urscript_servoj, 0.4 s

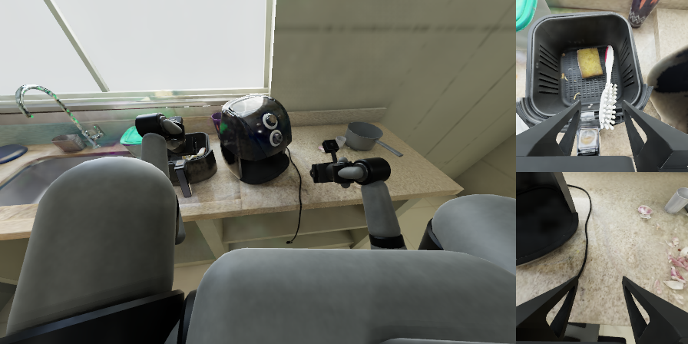R joints 12 18 2 -144 23 82 6, 508 -180 85, 68 12 -72, 18 -98 0, 68. L joints -12 18 20 -112 28 88 6, 581 357 118, 57 8 -82, 17 -99 2, 65. Torso joints 701. Base. Camera 62 62 537, 70 0 -71, 1 -100 1
servoj([0.2029, 0.3167, 0.0304, -2.5127, 0.4074, 1.4347, 0.1099]) # right
rq_move(62) # right
servoj([-0.2135, 0.3165, 0.3495, -1.9523, 0.4871, 1.5427, 0.0998]) # left
rq_move(70) # left
set_torso([0.701])
set_base([0.000, 0.000, 0.0000])

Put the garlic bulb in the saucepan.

servoj([0.2172, 0.3190, 0.0213, -2.5047, 0.4007, 1.4108, 0.1062]) # right
servoj([-0.0840, 0.5154, 0.4769, -2.1501, 0.8326, 1.4556, 0.2065]) # left
rq_move(67) # left
set_torso([0.709])
set_base([0.000, 0.000, -0.0009])
